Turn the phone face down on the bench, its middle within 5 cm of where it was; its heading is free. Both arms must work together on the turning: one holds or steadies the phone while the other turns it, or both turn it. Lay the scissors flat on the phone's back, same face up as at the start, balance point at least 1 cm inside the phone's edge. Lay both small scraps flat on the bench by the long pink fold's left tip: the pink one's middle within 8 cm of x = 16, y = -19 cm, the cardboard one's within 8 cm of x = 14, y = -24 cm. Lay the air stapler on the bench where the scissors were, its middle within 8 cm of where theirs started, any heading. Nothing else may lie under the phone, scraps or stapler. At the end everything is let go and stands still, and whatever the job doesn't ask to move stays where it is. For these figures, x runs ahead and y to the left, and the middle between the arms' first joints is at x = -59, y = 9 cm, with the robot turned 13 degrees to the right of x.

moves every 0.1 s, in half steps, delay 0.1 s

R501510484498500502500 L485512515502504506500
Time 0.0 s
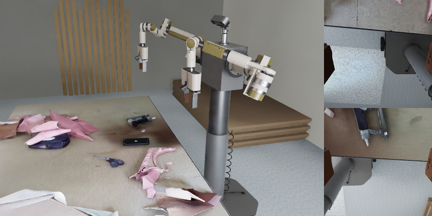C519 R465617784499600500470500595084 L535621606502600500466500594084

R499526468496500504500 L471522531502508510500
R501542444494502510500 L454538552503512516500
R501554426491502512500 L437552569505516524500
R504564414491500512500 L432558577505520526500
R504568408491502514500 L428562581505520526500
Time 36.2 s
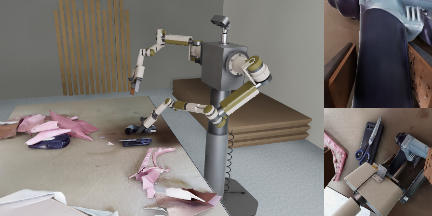C519 R452646735484580442460549578081 L458712721433574507510500599040

L500500500500500500461
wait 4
L500476500
L500452498
L495424488
L491406480
L476420449500496502490
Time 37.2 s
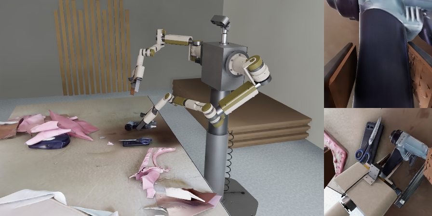C519 R452646735484580442460549578081 L458701719434575506510500600040

L466440420500492502490
L459470394500488502490
L453488380500486502490
L454498372500486500490
L452498372500486500490
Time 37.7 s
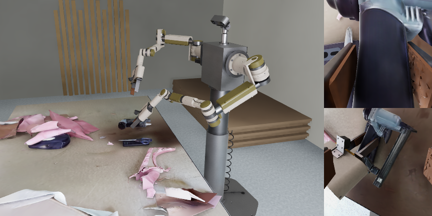C519 R452646735484580442460549578081 L449691696433574501501500600040

L452500372500486500490
L454498374500486500490
L454498372498486500490
L452498372498486500490
L454498374500486500490
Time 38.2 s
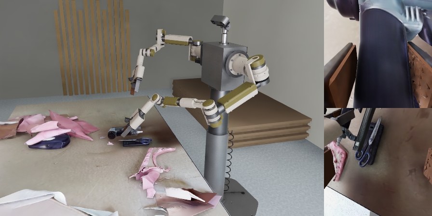C519 R452646735484580442460549578081 L437691663434575493489500599040

L454498374500484502490
L454498374500484502490
L456498376500486500490
L461516392500488500490
L464536408500490500490
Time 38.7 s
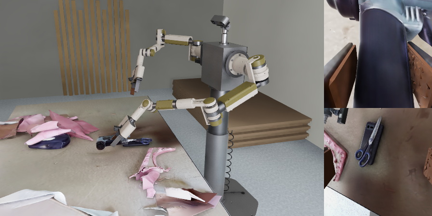C519 R452646735484580442460549578081 L425692631435574484477500597040

L479560443
L489574471
L497568488
L498554496
L498536500
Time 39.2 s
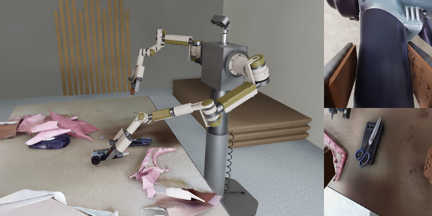C519 R452646735484580442460549578081 L421707619436574482473500596040

L500528502
L500514502
hold
hold
hold
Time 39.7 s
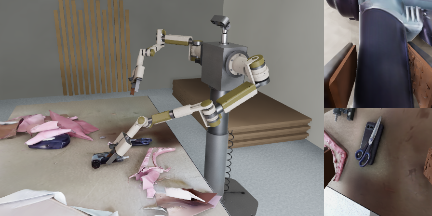C519 R452646735484580442460549578081 L421712619436574482473500596040

L498498500500500500522
L500498500500500500522
L500498500500500500516
hold
hold
hold
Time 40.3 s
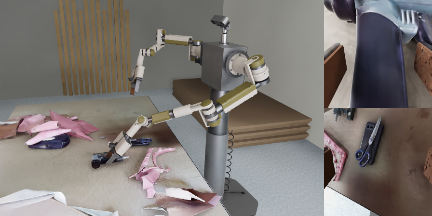C519 R452646735484580442460549578081 L420711619435574482474500596061

L504478500
L508456502
L518426503
L526406507500504500500
L539398514502510500500
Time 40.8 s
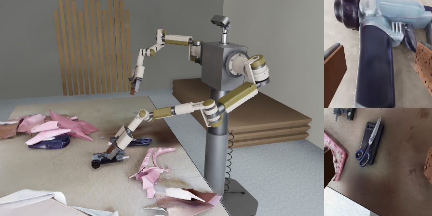C519 R452646735484580442460549578081 L423700621436575483474500597061

L555398519504510498500
L567400523504514498509
L573402529506516498509
L577402528506516498508
L577402530506518498505
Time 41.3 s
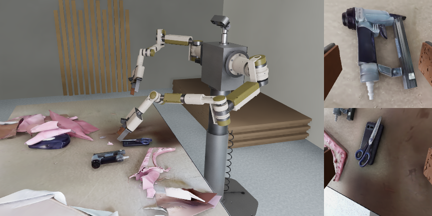C519 R452646735484580442460549578081 L440674629436576494486495599072

L575404529506516498506
L573404531504516498505
L561418525504514498505
L549432520504512498500
L535454514502508498500
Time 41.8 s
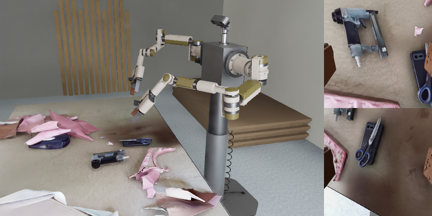C519 R452646735484580442460549578081 L458651637438578507500491600082

L524468509
L512484505
L502494500
hold
hold
